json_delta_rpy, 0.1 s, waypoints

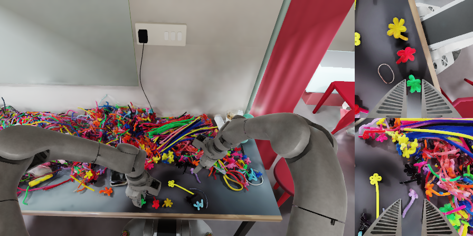R 576 -137 68, 18 25 -95, 82 -58 0, 46. L 420 122 22, 0 1 -100, -96 29 0, 30. Camera -4 -22 962, 72 -1 -70, 2 -100 3

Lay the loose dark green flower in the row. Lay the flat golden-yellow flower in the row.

{"right": {"position": {"x": 0.5, "y": -0.3, "z": 0.3}, "rotation": {"roll": 0.1, "pitch": -0.2, "yaw": -0.2}, "grip": 0.39}, "left": {"position": {"x": 1.3, "y": -0.1, "z": -1.1}, "rotation": {"roll": -0.1, "pitch": -0.3, "yaw": 0.4}, "grip": 0.37}}
